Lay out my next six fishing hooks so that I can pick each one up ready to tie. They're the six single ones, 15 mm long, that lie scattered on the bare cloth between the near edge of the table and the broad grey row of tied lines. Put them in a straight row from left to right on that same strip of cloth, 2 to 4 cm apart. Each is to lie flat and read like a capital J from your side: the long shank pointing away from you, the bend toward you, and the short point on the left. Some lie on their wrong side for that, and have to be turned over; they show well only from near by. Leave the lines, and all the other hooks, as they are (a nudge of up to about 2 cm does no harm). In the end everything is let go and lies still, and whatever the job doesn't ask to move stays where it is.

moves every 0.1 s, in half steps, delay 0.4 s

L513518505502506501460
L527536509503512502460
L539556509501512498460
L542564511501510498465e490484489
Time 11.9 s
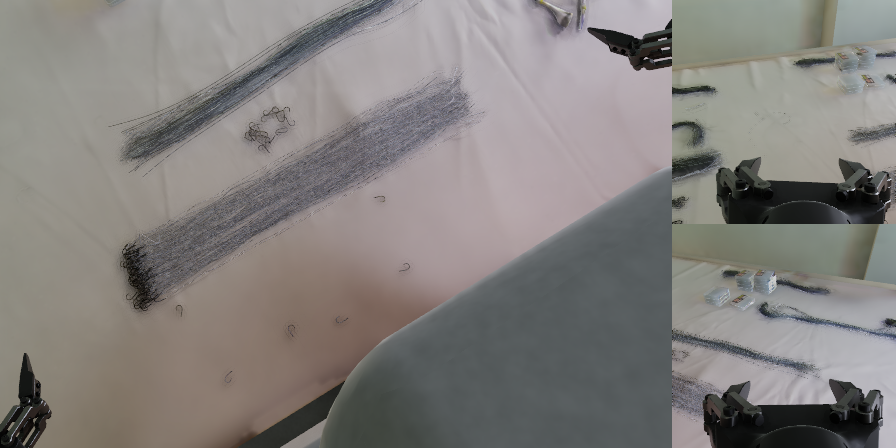C579 R575717357436558550561499579090e610700233 L411716259479557579597499526090e482676132

L544564512501510498477e489488491
L546568508499510497488
L544564512501510498500
L543562514503510499500
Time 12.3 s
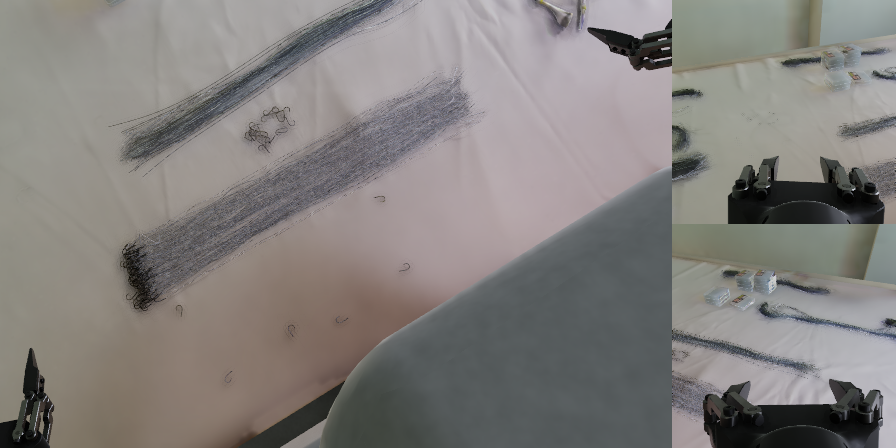C579 R575717357436558550561499579090e610700233 L417724262484554583598501518039e482675131

L543562514503510499500
L543564514501508498500
L543562514501508498500
L543562514503510499500
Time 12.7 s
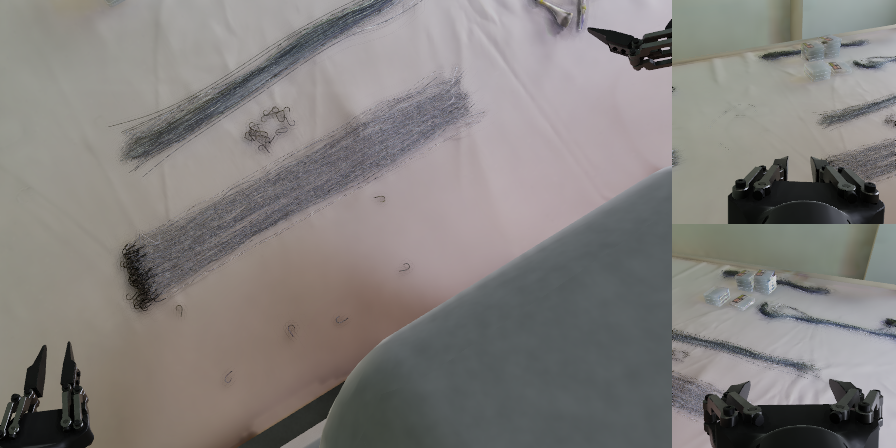C579 R575717357436558550561499579090e610700233 L426736265491553584599500511027e480675131

L543564514503510499500
L543564514501508498500
L525538508
L522532506501506498500
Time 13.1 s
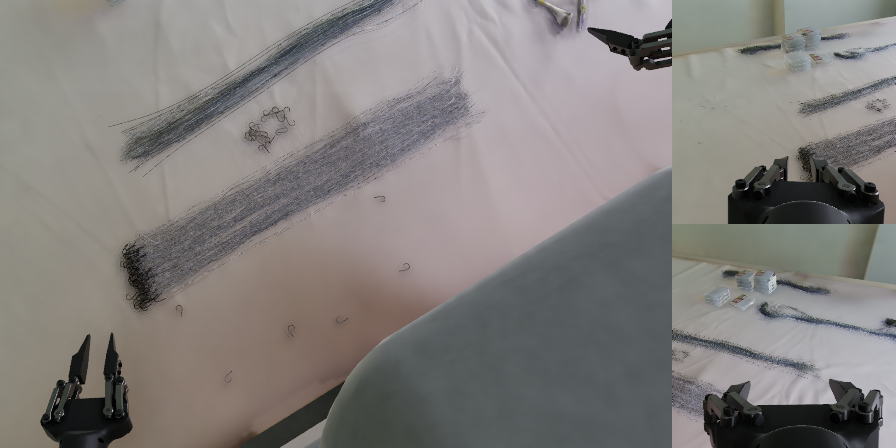C579 R575717357436558550561499579090e610700233 L435748268497552586600501504027e480678133

L523534509503508499500
L526542506501508498500
L522534506
L514520504
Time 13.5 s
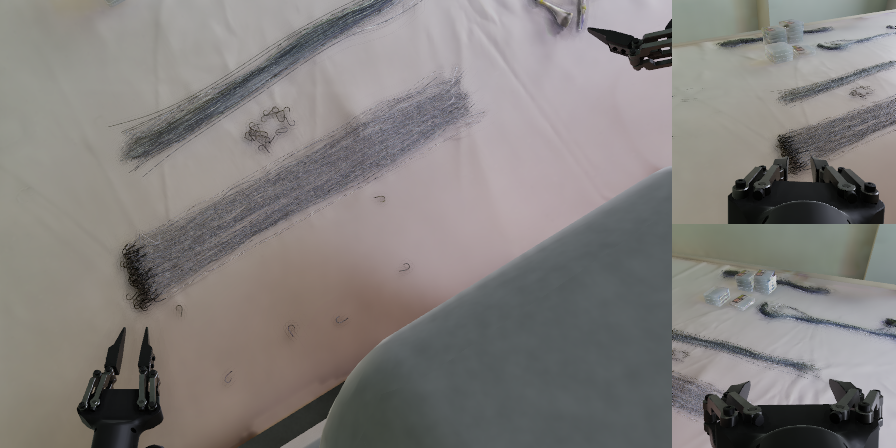C579 R575717357436558550561499579090e610700233 L441756270501550586600500499027e479682135

L511516504500504500500
L509516505502506501500
L510516503
L508514502501504498500
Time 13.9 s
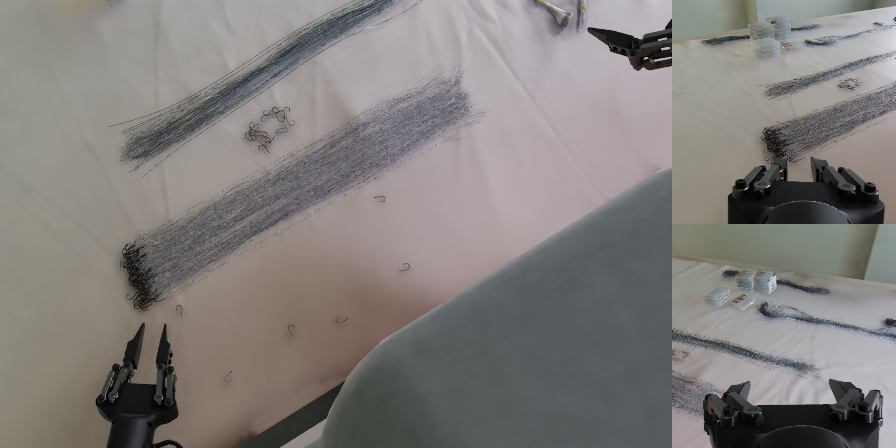C579 R575717357436558550561499579090e610700233 L445762271504550586600499495027e478684137

L508512502
L505512503500504500500
L508512502
L506510501502504501500
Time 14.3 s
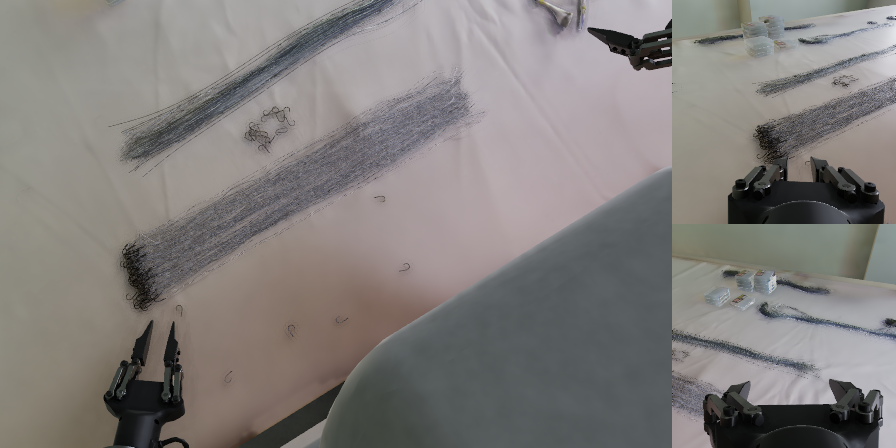C579 R575717357436558550561499579090e610700233 L447765272507549587600499492027e477685138

L504506500
L500504500
hold
hold
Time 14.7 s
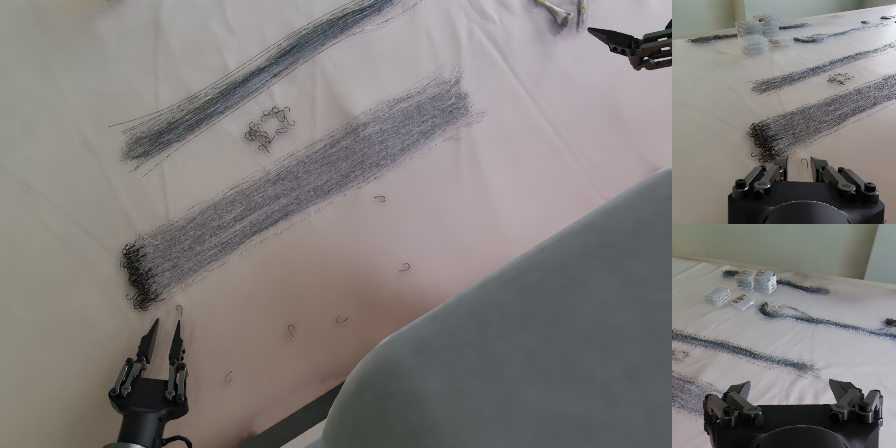C579 R575717357436558550561499579090e610700233 L448767272509548587600499490027e476686139

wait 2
L503510506
L506516513
L506512510
L506508510
L503510511
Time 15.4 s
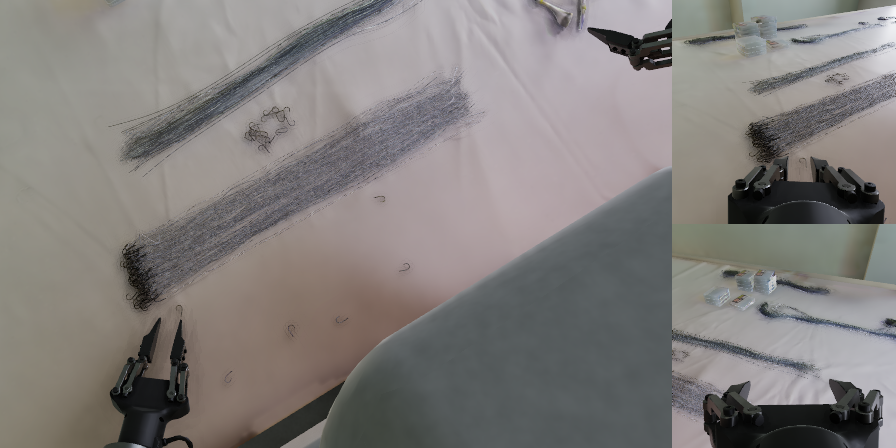C579 R575717357436558550561499579090e610700233 L449768272510548587599500489027e476687139

L505510512
L503508506
L502506504
L499508502
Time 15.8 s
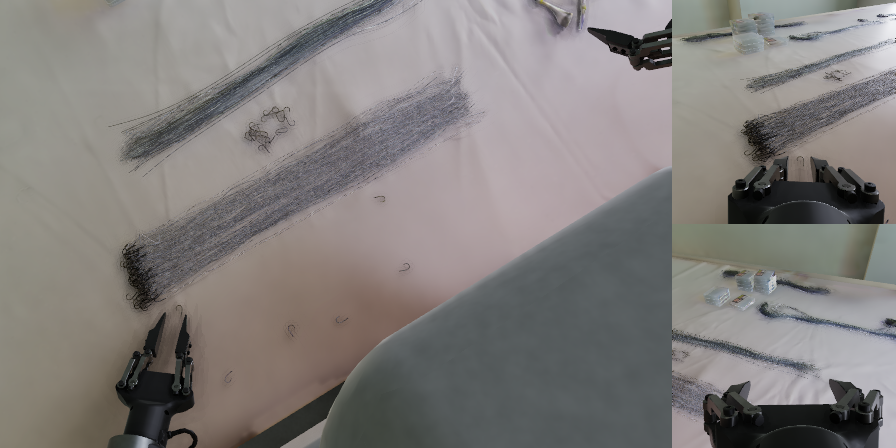C579 R575717357436558550561499579090e610700233 L450770275510548587599500489027e476689141

L499508502
L500506500
L500508500
L501510498
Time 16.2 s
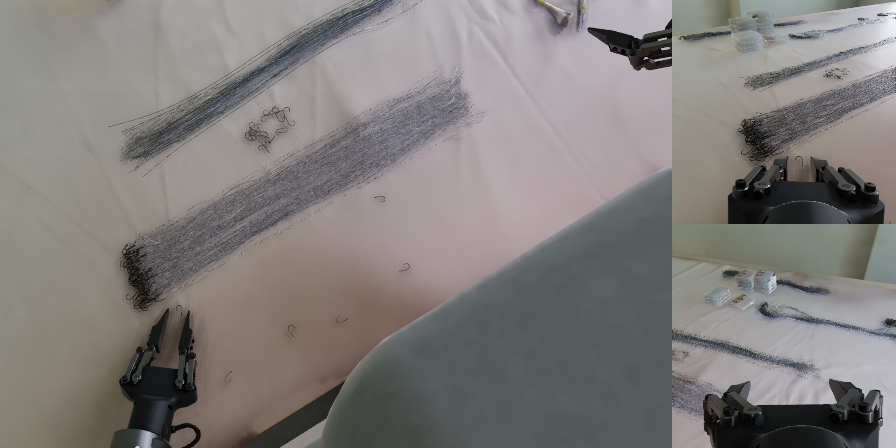C579 R575717357436558550561499579090e610700233 L450772275510548587599500489027e476690142

L501510498
L500510496
L501510494
L501510494
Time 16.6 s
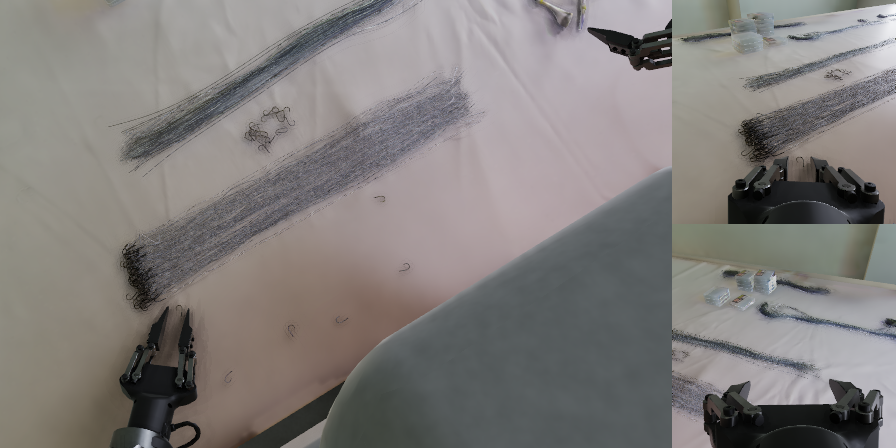C579 R575717357436558550561499579090e610700233 L450772276510547587599500489027e476691143

L501510494
L501510494
L501510494
L501510494
L501510494
L501510494
L501510494
L501510494
L501510494
L501508494
L501508494
L501508494497500498481
L501508494497500498481
L499508495497498501487
L496506495
L499506495
